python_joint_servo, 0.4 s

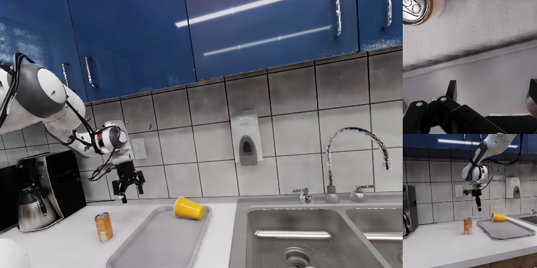R joints 32 35 -18 -88 5 116 117, 655 184 141, -5 -12 -99, 97 -26 -2, 87. Camera -58 -344 469, 96 25 -11, 24 -96 -14
arm.servo_j([0.563, 0.608, -0.320, -1.532, 0.089, 2.030, 2.040])
arm.gripper.move(0.087)

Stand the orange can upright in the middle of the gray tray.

arm.servo_j([0.681, 0.444, -0.259, -1.722, 0.098, 2.125, 2.183])
